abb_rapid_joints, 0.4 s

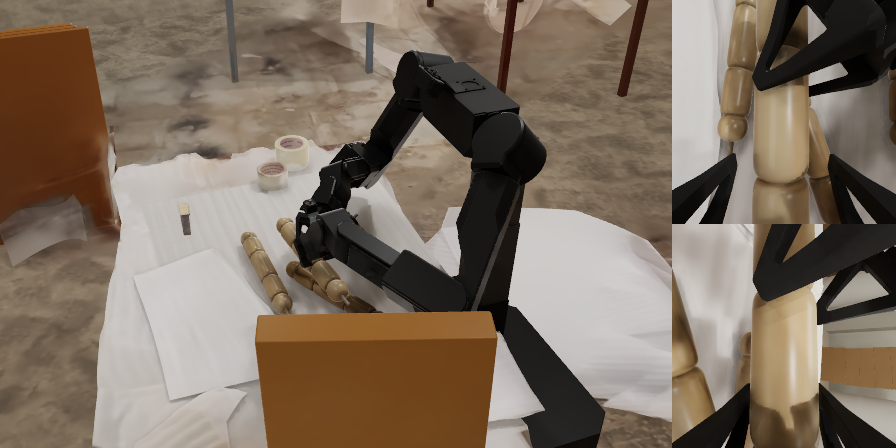R joints -15 25 37 -119 29 45 27, 381 -23 134, 66 59 -46, 52 7 85, 48. L joints 49 -35 -61 105 63 -24 -70, 374 47 153, 6 -50 -86, -99 -13 1, 72. Camera 823 1425 1239, -28 -78 -56, -94 34 0
T_ROB_R: MoveAbsJ [-15.5,24.8,36.8,-119.0,29.3,45.4,27.2], vmax, fine, tool0;
T_ROB_R: g_MoveTo 48.3;
T_ROB_L: MoveAbsJ [48.7,-34.6,-61.5,104.8,63.1,-23.7,-70.5], vmax, fine, tool0;
T_ROB_L: g_MoveTo 72.4;

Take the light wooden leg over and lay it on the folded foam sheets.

T_ROB_R: g_MoveTo 5.9;
T_ROB_L: MoveAbsJ [48.3,-33.8,-62.5,103.2,60.6,-24.5,-68.6], vmax, fine, tool0;
T_ROB_L: g_MoveTo 73.7;
